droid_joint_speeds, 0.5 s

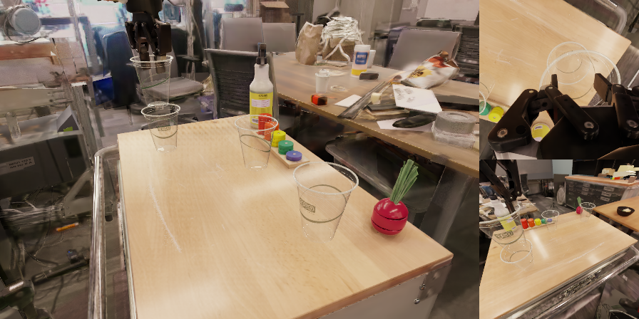R joints 13 23 15 -92 -6 115 30, 595 296 210, 0 0 -100, -1 100 0, 54. Camera 207 -332 343, 65 61 -46, 68 -73 -2

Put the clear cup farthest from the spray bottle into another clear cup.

[0.01, 0.00, -0.01, 0.00, 0.00, 0.00, 0.00, 0.37]
